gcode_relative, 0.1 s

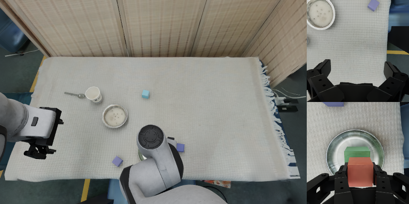R 333 -58 92, 0 0 -100, -100 10 0, 33. L 332 256 318, 2 -1 -100, -100 -2 -2, 85. Camera 240 -74 858, 40 3 -91, 7 -100 0

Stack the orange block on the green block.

T1 G91 G1 X-0.2 Y-0.3 Z-2.8 A0.0 B0.0 C0.0 S0.3
